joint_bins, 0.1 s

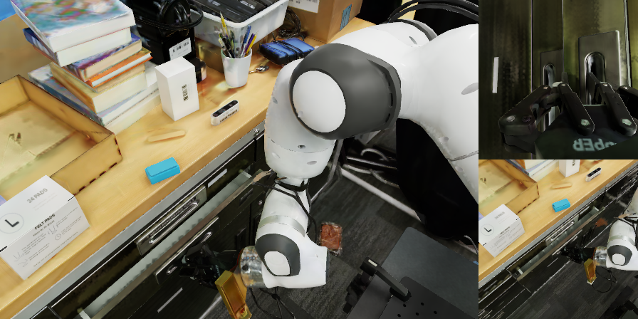R joints -7 59 7 -123 147 113 -85, 555 142 113, 78 51 -36, 43 0 91, 28. Camera 165 355 935, 47 -50 -73, -73 -69 0

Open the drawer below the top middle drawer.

125 122 130 120 128 129 126 82
